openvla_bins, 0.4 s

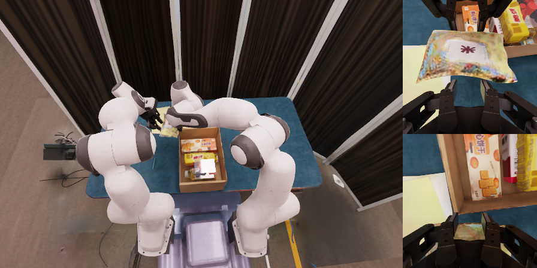R -118 -45 1209, -7 54 84, -6 84 -54, 38. L -240 -54 1205, 46 51 73, -7 84 -54, 38. Camera 1198, 2 -54 -84

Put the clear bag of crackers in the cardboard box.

198 144 127 128 119 116 114 197 149 124 129 119 115 115
